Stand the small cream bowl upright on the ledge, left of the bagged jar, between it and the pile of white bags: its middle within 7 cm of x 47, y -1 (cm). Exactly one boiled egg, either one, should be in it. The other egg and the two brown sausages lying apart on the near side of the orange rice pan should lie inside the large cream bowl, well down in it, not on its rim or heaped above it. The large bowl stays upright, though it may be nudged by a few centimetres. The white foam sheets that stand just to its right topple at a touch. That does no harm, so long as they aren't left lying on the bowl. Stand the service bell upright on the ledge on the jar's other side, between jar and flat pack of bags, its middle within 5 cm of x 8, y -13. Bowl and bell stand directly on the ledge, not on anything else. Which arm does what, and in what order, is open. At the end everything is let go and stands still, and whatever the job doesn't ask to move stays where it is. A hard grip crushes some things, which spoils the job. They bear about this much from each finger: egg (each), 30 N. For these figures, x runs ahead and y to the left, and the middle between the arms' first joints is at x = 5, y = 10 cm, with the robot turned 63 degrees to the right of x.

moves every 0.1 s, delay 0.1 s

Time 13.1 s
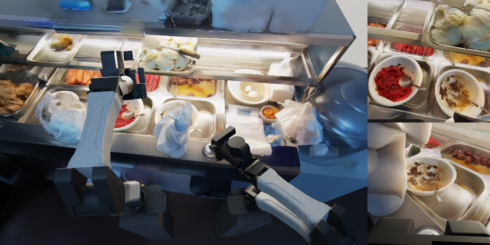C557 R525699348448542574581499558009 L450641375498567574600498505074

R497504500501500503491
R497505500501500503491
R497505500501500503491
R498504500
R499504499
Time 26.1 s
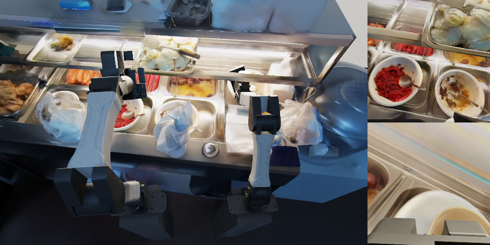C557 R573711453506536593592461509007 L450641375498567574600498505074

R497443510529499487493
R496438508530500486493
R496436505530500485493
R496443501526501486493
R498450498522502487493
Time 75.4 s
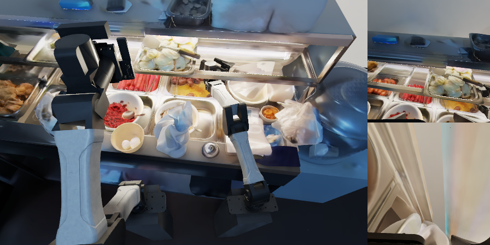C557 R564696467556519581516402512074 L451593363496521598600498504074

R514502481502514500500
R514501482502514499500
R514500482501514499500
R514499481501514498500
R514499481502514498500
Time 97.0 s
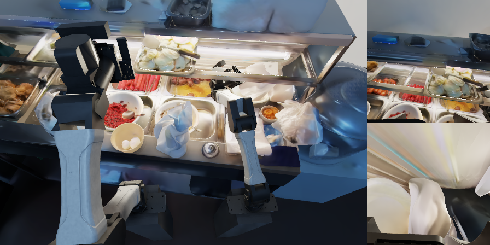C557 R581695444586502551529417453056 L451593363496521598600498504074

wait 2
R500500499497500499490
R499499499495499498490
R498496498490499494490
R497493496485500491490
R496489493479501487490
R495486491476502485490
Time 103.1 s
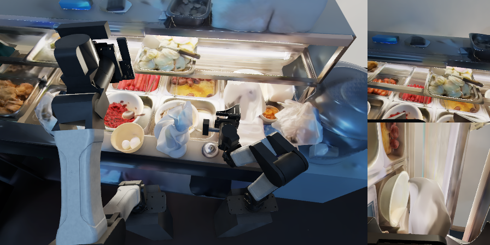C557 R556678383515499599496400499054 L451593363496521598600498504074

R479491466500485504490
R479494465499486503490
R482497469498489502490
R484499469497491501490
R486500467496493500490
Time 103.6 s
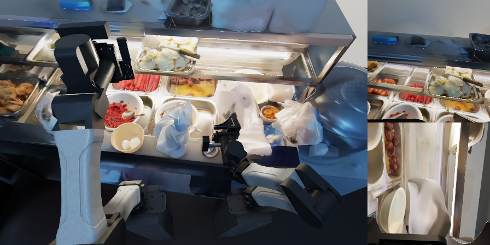C557 R547673368494495600500400495054 L451593363496521598600498504074

R491501470495496500490
R492499469495498500490
R493499468494499499490
R494499470495499499490
R496486469496500499490
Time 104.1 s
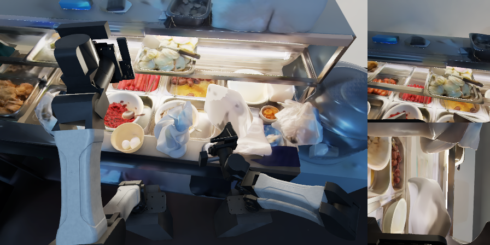C557 R539670354481497598502400497054 L451593363496521598600498504074

R496474467497502500490
R499450474498503500490
R507432485500506501490
R516423495501510501490
R517423498501509499490
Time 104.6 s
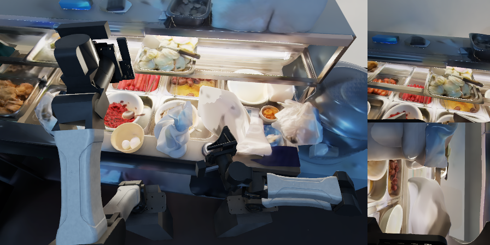C557 R535655343477497597503400498054 L451593363496521598600498504074

R517427504501507496490
R517430510501506495490
R522443523503508495490
R524453533505508496490
R521467538506506496490
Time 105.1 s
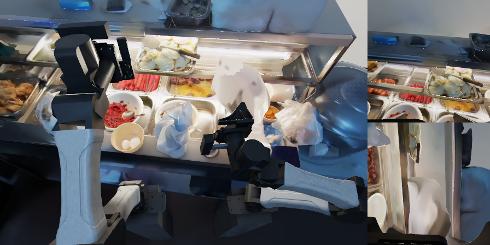C557 R544628348493493600507400493053 L451593363496521598600498504074

R514472538506503497490
R507475532506499499490
R508474532508500502490
R512471532510502503490
R516470533512505504490
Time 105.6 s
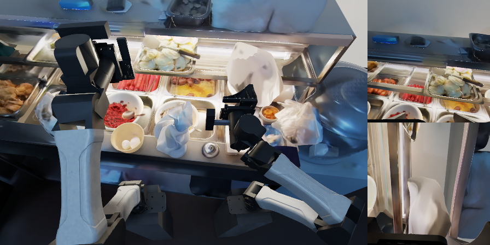C557 R552626364508493599497400493053 L451593363496521598600498504074

R518470533512506503490
R518471534512507502490
R520469534513508502490
R513468522513504503490
R513470521512505502490
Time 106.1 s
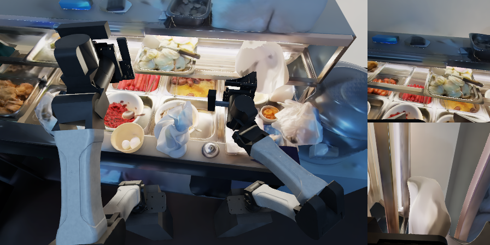C557 R559628380522491597492401493053 L451593363496521598600498504074

R515472524512506501490
R518474527512508500490
R518482529510508498490
R516483526509507497490
R513479520510506498490
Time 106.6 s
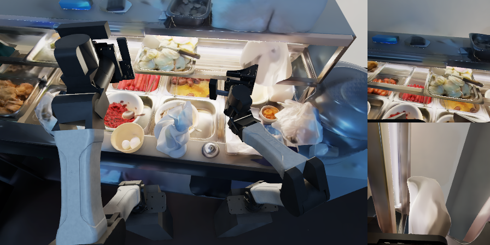C557 R564631392533489594487401493053 L451593363496521598600498504074

R510479514510504499490
R508480508510503500490
R508482506509502500490
R507483504508502500490
R506486502507501500490
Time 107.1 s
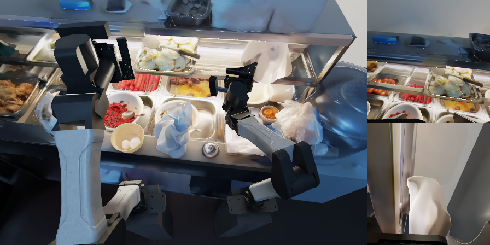C557 R566634398537487592483402493053 L451593363496521598600498504074

R505488501507501501490
R505490501506501501490
R505495501505501500490
R505495501504501500490
R506497500
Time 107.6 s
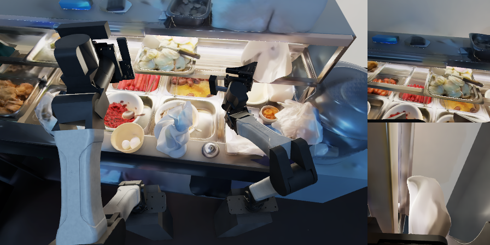C557 R566634399537485591482402491053 L451593363496521598600498504074

R506499500502500500490
R506498500
R505497500
R504495500
R504495500
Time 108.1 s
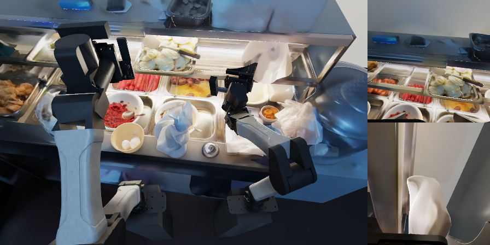C557 R567635399538485591482402491053 L451593363496521598600498504074

R504495500
R504494500
R503495500
R501495501
R499496500
R499497500
R499498500
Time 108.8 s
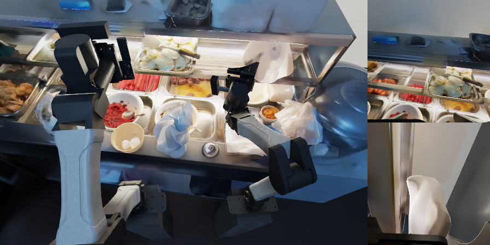C557 R568635400538483591482402490053 L451593363496521598600498504074

hold
hold
hold
R500499500500501500514
R500499500500501500512
R500499500500501500509
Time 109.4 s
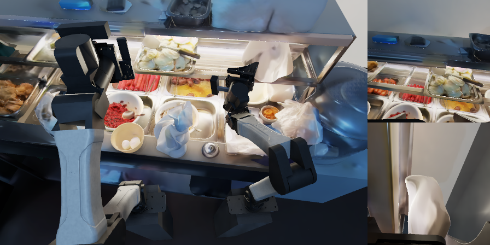C557 R568634400538483591482402489062 L451593363496521598600498504074

hold
hold
R500502501
R500502501
R499499496499500500500
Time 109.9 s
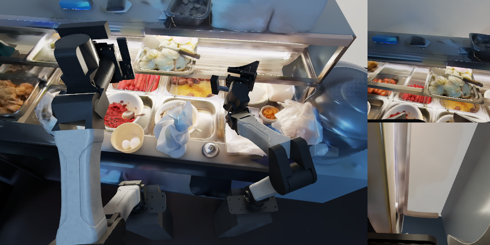C557 R568634399538482591482402488062 L451593363496521598600498504074

R499496491500500501500
R495495481500500501508
R491494470500500501508
R486498460499497504506
R484505456498494505500
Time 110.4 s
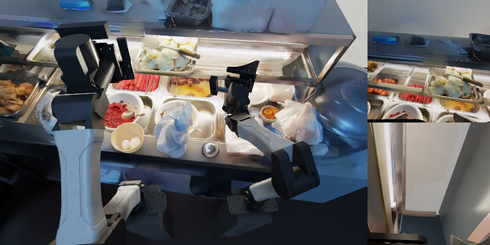C557 R565631395536480591484402485071 L451593363496521598600498504074

R489511464496495505500
R488518466494492508500
R485524467493490510500
R485527469492489510500
R483529469490487512500
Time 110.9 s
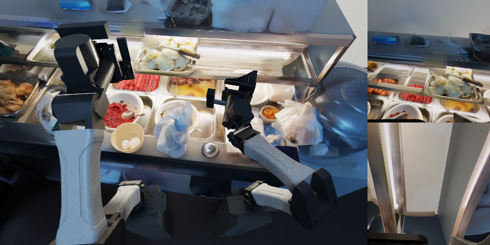C557 R559629379526482595494402483071 L451593363496521598600498504074

R482532469488486513500
R479537470485483514500
R479541473483483514500
R479544476482483513500
R477544477481482513500
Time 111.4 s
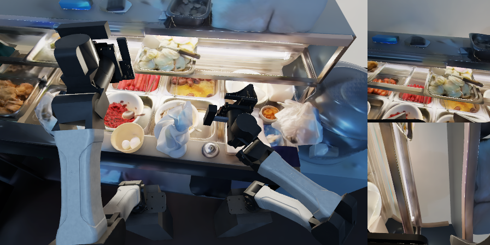C557 R552633366507492599514401491071 L451593363496521598600498504074

R476540476482480514500
R477534474484480515500
R477529473485480517500
R476526473485479517500
R475524472485479517500
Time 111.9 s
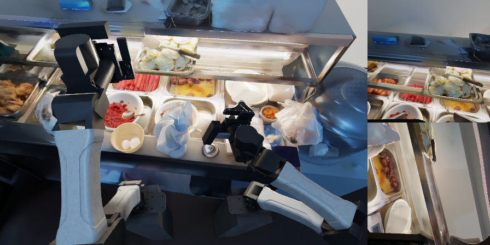C557 R544644357484509598530405513071 L451593363496521598600498504074

R474524471485479517500
R470524470484479517500
R470524469483480517500
R467524469481481515500
R464525469480481514500
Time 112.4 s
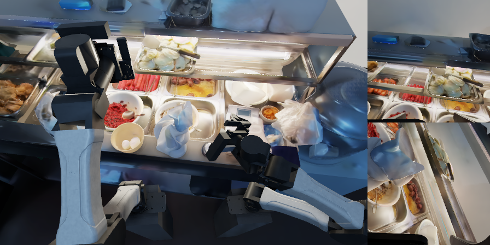C557 R534650346457517589541416536071 L451593363496521598600498504074

R475519477484487510500
R473518477483488509500
R469517476482488509500
R472514478484489508500
R469514478483489507500
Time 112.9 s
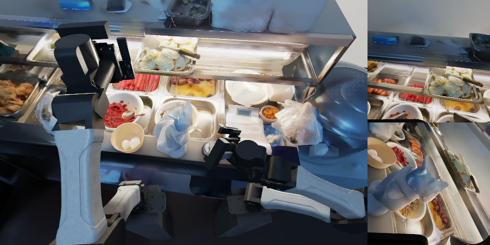C557 R523655338440525576542429557071 L451593363496521598600498504074

R466513478482489507500
R467510479483490507500
R464510478482490507500
R462508477481489507500
R464504478482490508500
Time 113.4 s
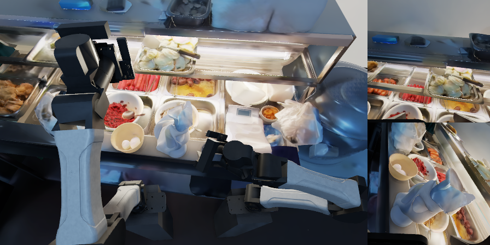C557 R511660331430535563537443573071 L451593363496521598600498504074

R461503477482489508500
R458502476481489509500
R458498477482489510500
R454498479482490510500
R453500480482491509500
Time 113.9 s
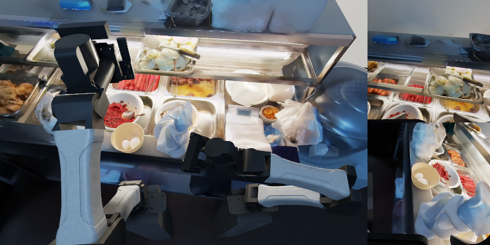C557 R497664325424544547530460587071 L451593363496521598600498504074

R451499481482492508500
R449498486482495507500
R449498490483497506500
R448498493484498505500
R463497493488499505500
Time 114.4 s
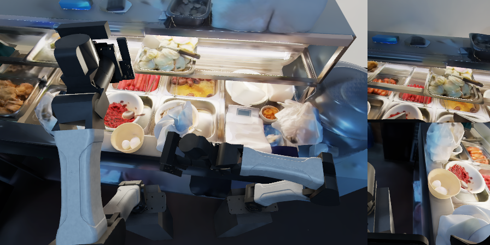C557 R480668322421552534525477594071 L451593363496521598600498504074

R463496497489501504500
R462495500490502503500
R453495504489503502500
R465499502491503501500
R467503503490504500500
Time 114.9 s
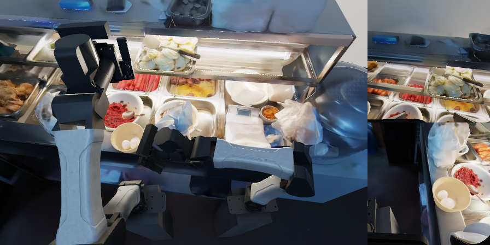C557 R464667324422554531528486595071 L451593363496521598600498504074

R467505504490504499500
R460505508489505498500
R473508505490504497500
R479516508489504494500
R482522513487505492500
